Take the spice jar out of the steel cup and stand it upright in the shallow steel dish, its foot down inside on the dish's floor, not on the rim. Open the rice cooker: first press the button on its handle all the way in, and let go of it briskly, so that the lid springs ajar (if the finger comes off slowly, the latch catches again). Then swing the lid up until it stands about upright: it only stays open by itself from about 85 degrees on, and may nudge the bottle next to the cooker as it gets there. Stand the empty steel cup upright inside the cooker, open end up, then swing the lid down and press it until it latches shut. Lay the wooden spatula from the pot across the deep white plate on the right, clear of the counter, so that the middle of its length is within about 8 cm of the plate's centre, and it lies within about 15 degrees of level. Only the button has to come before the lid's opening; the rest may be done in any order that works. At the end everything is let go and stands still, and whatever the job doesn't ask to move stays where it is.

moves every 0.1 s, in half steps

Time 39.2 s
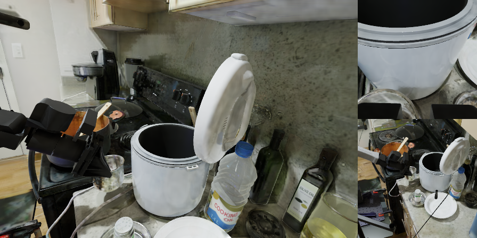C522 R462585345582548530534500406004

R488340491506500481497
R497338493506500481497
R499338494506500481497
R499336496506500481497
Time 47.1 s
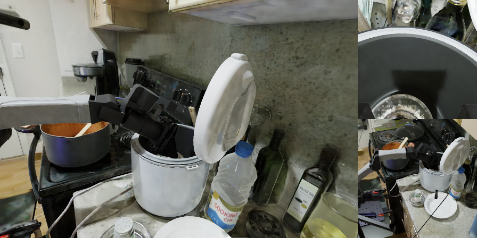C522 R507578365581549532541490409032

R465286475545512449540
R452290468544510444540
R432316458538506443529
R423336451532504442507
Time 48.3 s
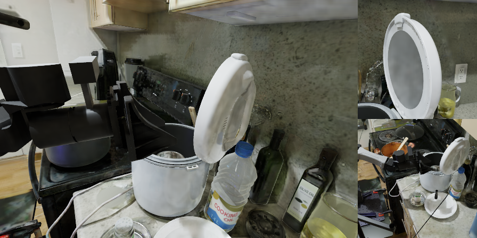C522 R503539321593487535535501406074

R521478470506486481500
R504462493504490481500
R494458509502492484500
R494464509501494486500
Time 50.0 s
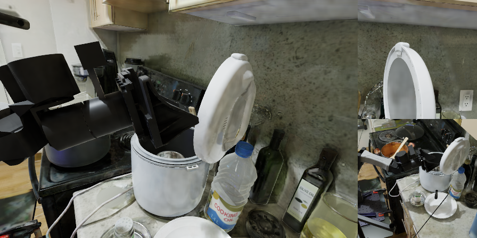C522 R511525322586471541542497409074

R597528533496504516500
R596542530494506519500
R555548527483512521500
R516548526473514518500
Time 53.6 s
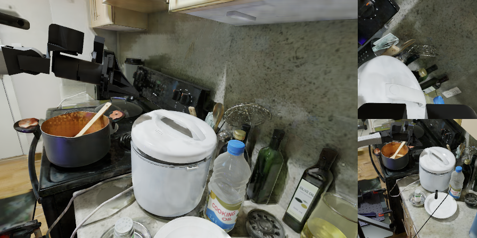C522 R478535366592520533536423447000

R533650499496504534500
R517634498495502523500
R503604495494500515500
R503572495499500506500
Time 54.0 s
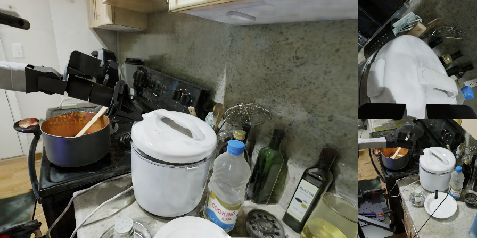C522 R481553367590532531544426448000

R505552495
R502558492
R498556491496500507500
R496554489495500511500
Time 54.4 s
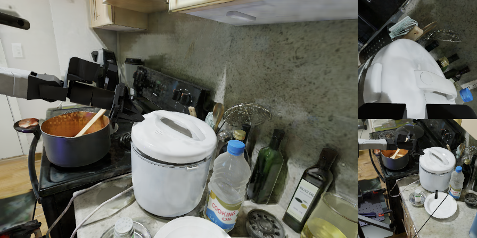C522 R482553367591526532540426446000

R494554488493500513500
R494554488493500515500
R493556488493500515500
R493556488493500515500
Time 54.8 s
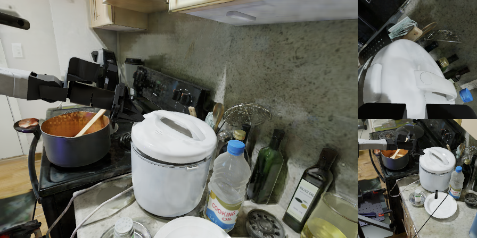C522 R482553368591525533540426446000

R493554488493500515500
R493550488493502515500
R494548488491502514500
R494544488491502514500
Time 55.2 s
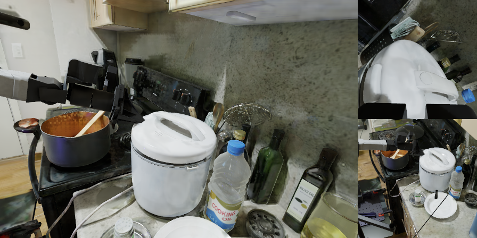C522 R482555368591526534541426446000

R494542488491502514500
R494538490493502513500
R496534491493504511500
R496528491494504509500
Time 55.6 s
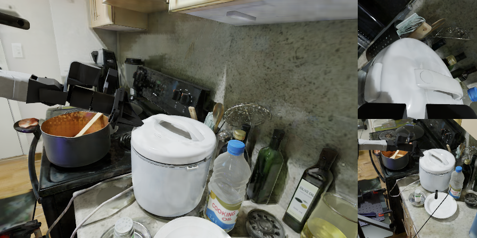C522 R481558367589530534544427448000

R500518492495504505500
R502510492
R501510494
R502510492
R502510492
R502510492
R502510492
R502510492
R502510492
R501510494
R501510494
R500494492505506503500
R496476491514508501500
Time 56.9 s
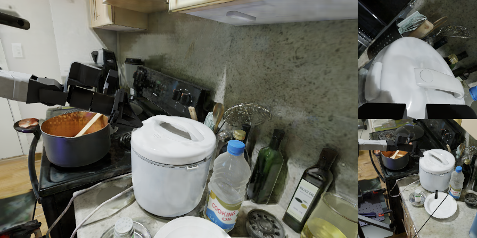C522 R481558367589530534545428447000

R493446488529512500500
R487418487541514499500
R485402486542514497500
R484388488543512493500
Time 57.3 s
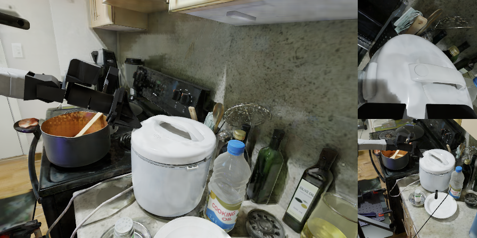C522 R479558365589534532546438437000

R489388495534508485500
R496388501527504480500
R499388506522502474540
R500388508521500472540
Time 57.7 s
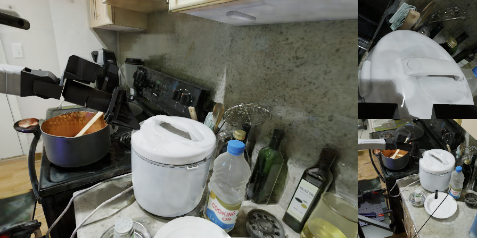C522 R479557362590535528544442431017

R499392512518498473540
R495404523518492475522
R493414531515490479505
R493416531515490479500
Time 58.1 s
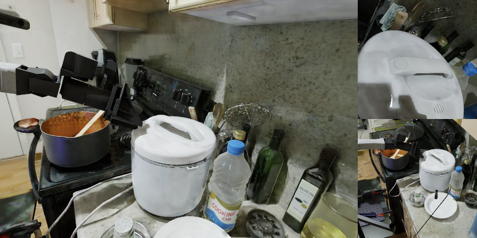C522 R479555361591533526542443429049

R495418530515490479500
R502420519513494478500
R510424502513500478500
R498442510518498484500
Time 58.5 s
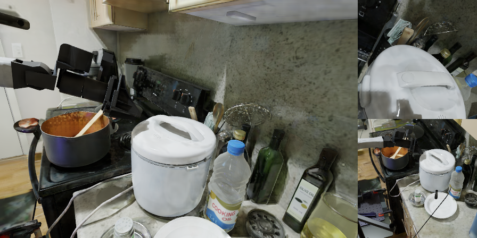C522 R477548365590528532543444429049

R482468527523492491500
R454498555531482501500
R433528579539474511500
R415546600543468518500
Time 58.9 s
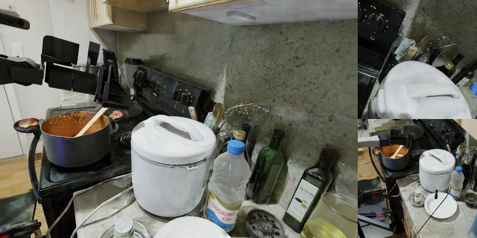C522 R469544372587522543549455425049

R412548607547466519500
R409544600545466521500
R409538594543468518500
R404534587537468519500
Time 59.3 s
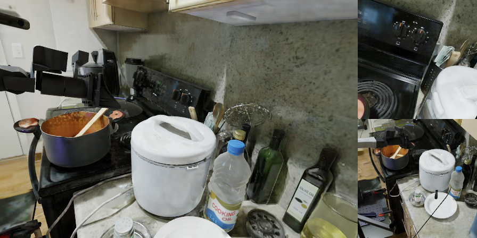C522 R453551387575521562566476429049

R399532583531468517500
R395536574523470518500
R390540567516470518500
R390546561512472519500
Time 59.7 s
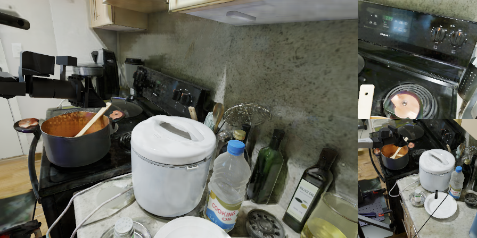C522 R435554399561520577579490439049

R390548557508472518500
R409546547505478515500
R428544537503482513500
R463534520502490509500
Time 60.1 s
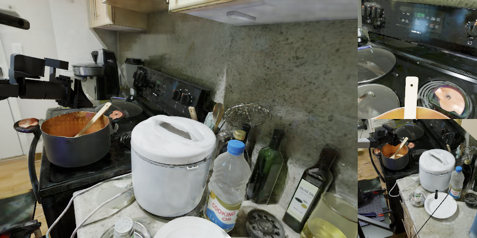C522 R419558406548522585587498451049

R488528507501496506500
R501522502
R504520501
R504522501
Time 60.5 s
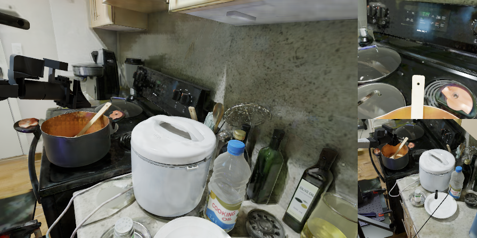C522 R418559407547522586588500452049

R504522499
R504522501
R504518501
R504510501
